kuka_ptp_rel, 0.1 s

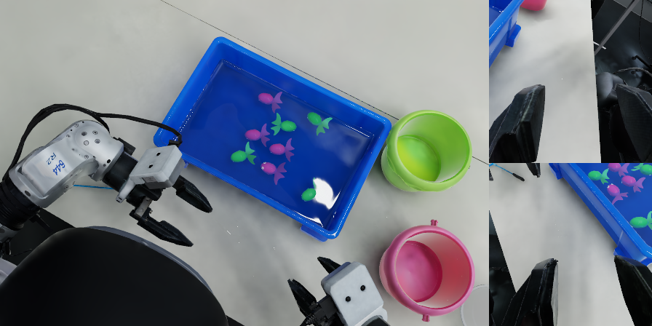R joints 21 -49 -13 -47 31 38 49, 156 -113 124, 33 74 -58, 86 -49 -14, 43. L joints -7 42 -10 -22 -26 32 -74, 153 50 106, -11 -94 -33, -91 -3 41, 54. Camera 111 -44 744, 22 11 -97, 44 -90 0

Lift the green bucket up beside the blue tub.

R: PTP_REL {A1 -4.07, A2 -1.07, A3 -0.18, A4 1.83, A5 1.63, A6 3.61, A7 -1.19}
R: GRIP(42.0)
L: PTP_REL {A1 -0.61, A2 0.51, A3 1.89, A4 -2.03, A5 -1.14, A6 3.05, A7 1.82}
L: GRIP(42.7)
